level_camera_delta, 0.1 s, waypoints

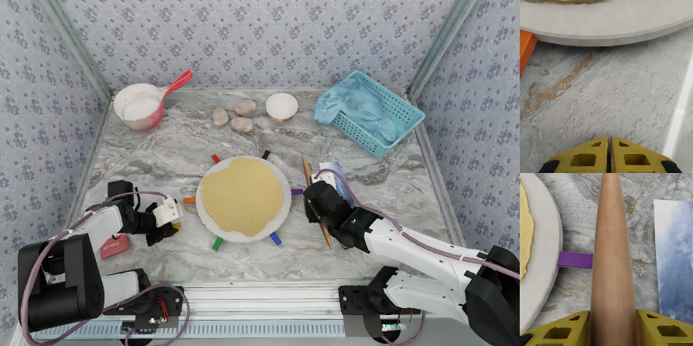R 154 772 364, -9 73 68, 98 -3 17, 27. L -248 840 313, 56 79 24, 38 1 -93, 0. Camera 857, -1 86 50, 100 1 0

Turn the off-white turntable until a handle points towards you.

R473472499503479502489 L502494502500501498500
